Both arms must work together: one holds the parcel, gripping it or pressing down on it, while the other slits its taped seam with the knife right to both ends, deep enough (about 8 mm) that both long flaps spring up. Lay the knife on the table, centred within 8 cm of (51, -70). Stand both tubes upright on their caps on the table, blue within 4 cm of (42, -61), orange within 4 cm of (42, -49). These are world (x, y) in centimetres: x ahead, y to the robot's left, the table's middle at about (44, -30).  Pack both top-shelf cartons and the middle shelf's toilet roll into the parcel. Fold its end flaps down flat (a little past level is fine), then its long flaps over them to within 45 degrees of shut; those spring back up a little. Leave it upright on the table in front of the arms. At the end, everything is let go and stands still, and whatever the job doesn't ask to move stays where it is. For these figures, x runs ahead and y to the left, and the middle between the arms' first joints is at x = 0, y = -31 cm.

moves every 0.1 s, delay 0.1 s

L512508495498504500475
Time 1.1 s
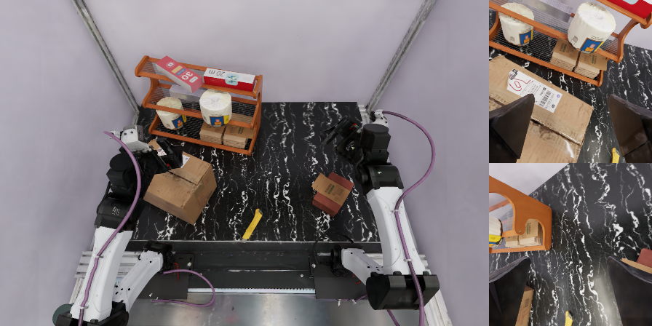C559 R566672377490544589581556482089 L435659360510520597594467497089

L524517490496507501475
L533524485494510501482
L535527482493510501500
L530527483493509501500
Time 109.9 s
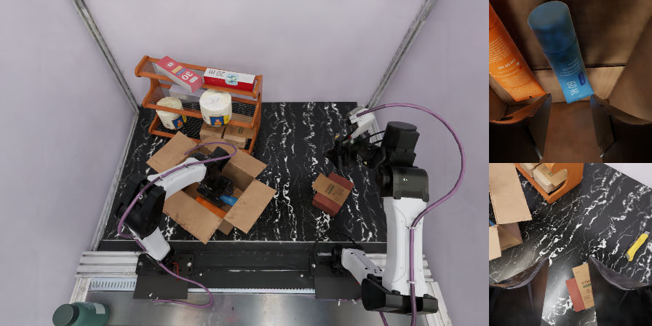C559 R557657359446542573581500559044 L474734351509599506552490585048

L494501507505495499500
L492502505504496500500
L491502503503497501500
L490503502502497501500
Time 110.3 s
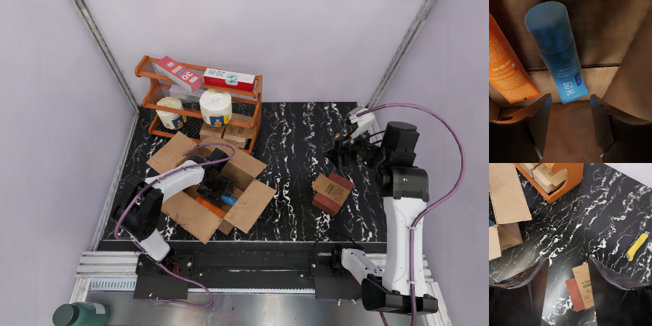C559 R557657359446542573581500559044 L475734352511599510550486586048

L491502501502497502500
L494501501
L497500500
hold
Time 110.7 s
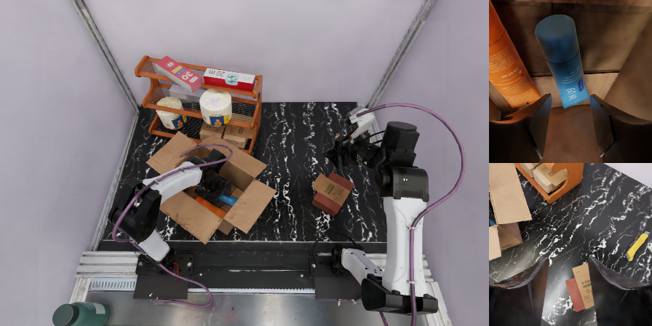C559 R557657359446542573581500559044 L473734352510599512548485587048

hold
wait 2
L501506501
L501512502
L501517504
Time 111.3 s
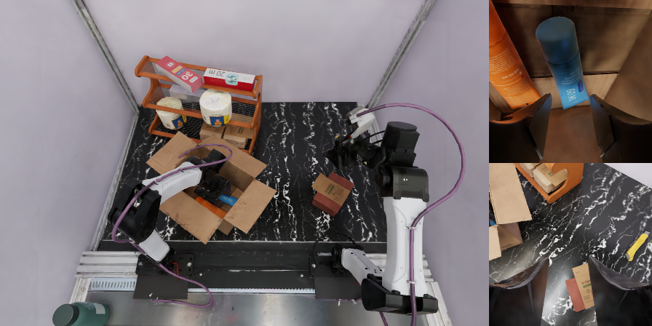C559 R557657359446542573581500559044 L472734352510599513547484587048

L501521505
L501522506
L500520505
L500514504
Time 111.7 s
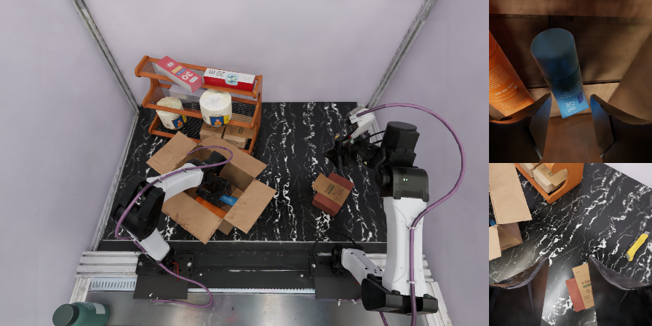C559 R557657359446542573581500559044 L473739353510599513547484587048

L500509503
L500507502499501500460
L499507500498501500460
L499507500498501500462
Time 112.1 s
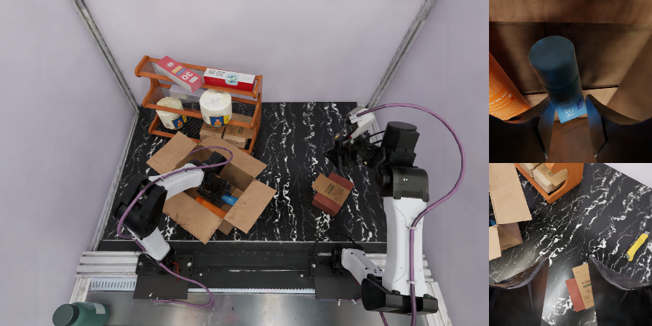C559 R557657359446542573581500559044 L473740354510598514546483587034

L499507499498501501471
L499507499498501501471
L499506499498501501471
L499506499
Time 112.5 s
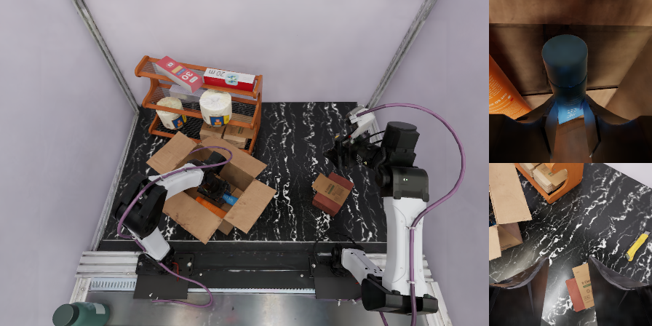C559 R557657359446542573581500559044 L473740354511598514546483587030

L499506499
L499502498
L499499498
L499490496
L498482495
L501476496495505503490
L505471497491510504490
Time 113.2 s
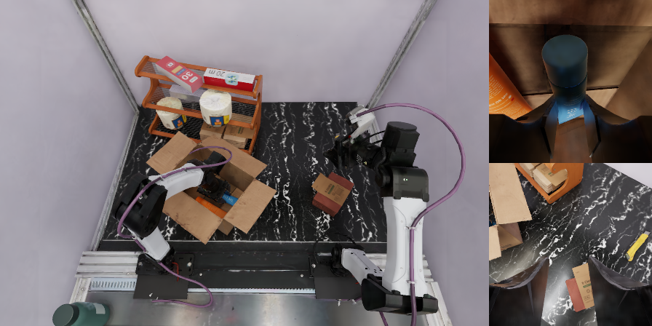C559 R557657359446542573581500559044 L472740354510599512546485587030

L511468502488515505490
L515472502484518506490
R492502495504495495500 L509481494486515505490
R484504490507490490500 L504486487489511503490
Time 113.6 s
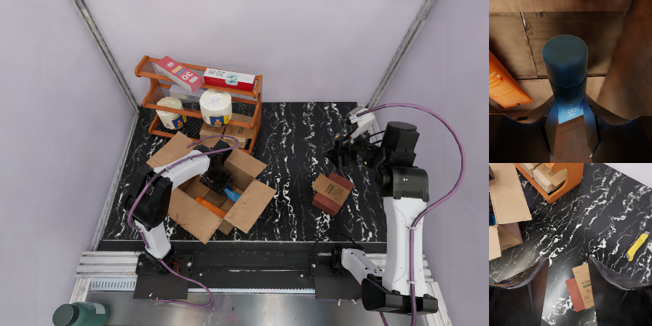C559 R557657359446542573581500559044 L475734358505600504556494583030

R478506486511486485500 L500487483493507501490
R474508484513483483500 L502486487495504499490
R477508486514484482500 L503474493499505501490
R479509489515484482500 L503462496502506504490
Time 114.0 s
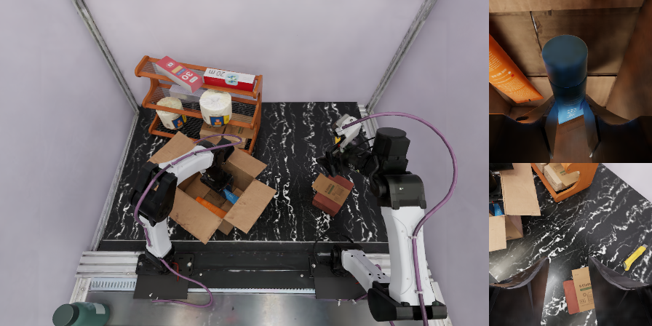C559 R550657354440542569570486570044 L474734356501600496560503580030

R480509491515484482500 L503451499504504504490
R480509491516484483500 L502448499506502503490
R480508491517484484500 L499447499506499502490
R479508490518484484500 L498445500506496500490
